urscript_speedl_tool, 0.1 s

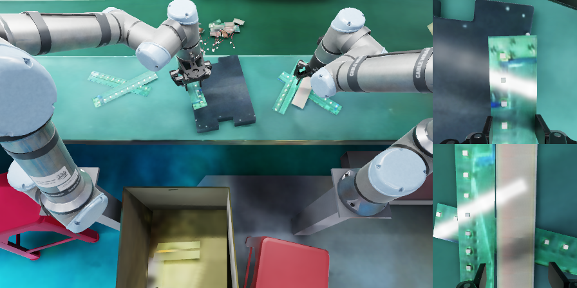R 319 861 627, -10 99 2, 89 10 -44, 67. L -98 813 601, -1 100 0, -95 -1 -32, 47. Camera 909, -2 91 42, 100 2 0

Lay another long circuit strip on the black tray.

speedl(in_tool([0.000, 0.000, 0.000, 0.00, 0.00, 0.00]), a=5) # right
rq_move(58) # right
speedl(in_tool([0.026, -0.064, -0.006, 0.04, -0.01, 0.15]), a=5) # left
rq_move(232) # left
